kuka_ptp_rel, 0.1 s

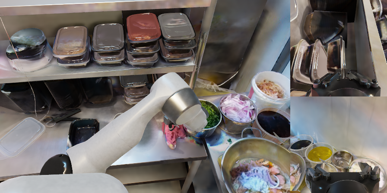R joints -87 -36 52 95 120 -25 1, 662 -319 302, 79 21 -58, 28 -96 2, 88. L joints 123 85 -18 -87 -10 -31 81, 389 590 175, -32 95 -8, -3 7 100, 7. Camera 106 -73 922, 25 60 -76, 92 -39 0

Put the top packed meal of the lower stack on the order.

L: PTP_REL {A1 -1.41, A2 0.59, A3 -0.31, A4 -2.00, A5 -0.11, A6 0.47, A7 -0.17}
L: GRIP(0.0)
